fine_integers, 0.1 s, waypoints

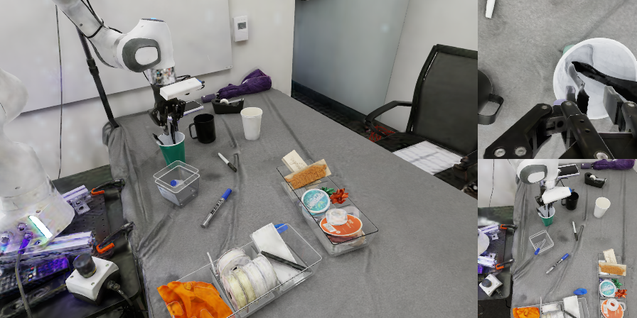R 409 165 148, -5 -2 -100, -94 -34 5, 32. Camera 254 -734 610, 34 75 -57, 89 -45 -6
40898,16464,14845,25372,-17808,-442,3202

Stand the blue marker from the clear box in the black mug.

40691,15767,19677,25368,-17777,-440,3180
